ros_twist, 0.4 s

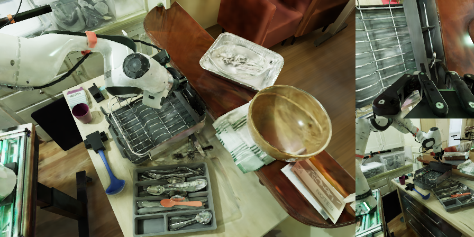R 777 122 232, 41 31 -86, 90 4 44, 28. Camera 636 -406 960, 13 49 -86, 97 -25 1

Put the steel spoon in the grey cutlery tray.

twist: {linear: {x: 0.020, y: 0.018, z: -0.039}, angular: {x: 0.03, y: 0.04, z: 0.02}}
gripper: {position: 0.027}
